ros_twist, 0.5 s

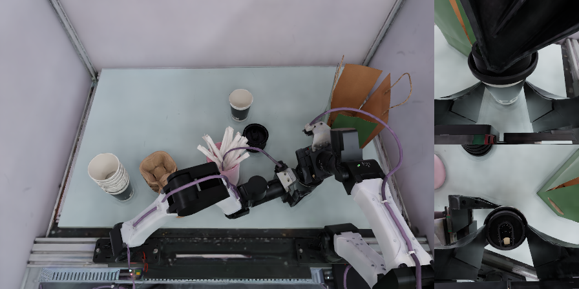R 225 -255 137, 58 25 -78, 40 -91 0, 71. L 212 -245 59, 36 -93 2, -93 -36 0, 72. Camera -171 7 957, 50 3 -86, 1 -100 -3

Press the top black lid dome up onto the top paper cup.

right_twist: {linear: {x: 0.009, y: -0.012, z: 0.008}, angular: {x: 0.04, y: -0.10, z: -0.07}}
right_gripper: {position: 0.068}
left_twist: {linear: {x: 0.001, y: -0.003, z: 0.001}, angular: {x: -0.01, y: 0.00, z: 0.00}}
left_gripper: {position: 0.084}
